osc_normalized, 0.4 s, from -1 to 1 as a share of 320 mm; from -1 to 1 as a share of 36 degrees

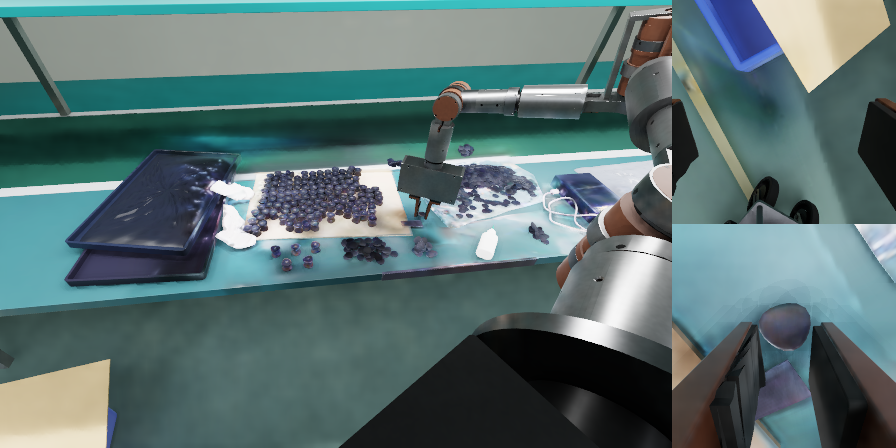R 527 -612 24, -1 0 -100, -86 -50 1, 19. L 563 459 -34, 24 2 -97, 64 -76 15, 72. Base. Head -35 43. Camera 138 -45 582, 59 -43 -68, -58 -81 0

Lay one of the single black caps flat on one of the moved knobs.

[0.001, -0.003, 0.074, -0.005, -0.002, 0.001, 0.63, 0.000, 0.000, 0.000, 0.000, 0.000, 0.000, -1.00, 0.000, 0.000, 0.000, 0.000, 0.000]
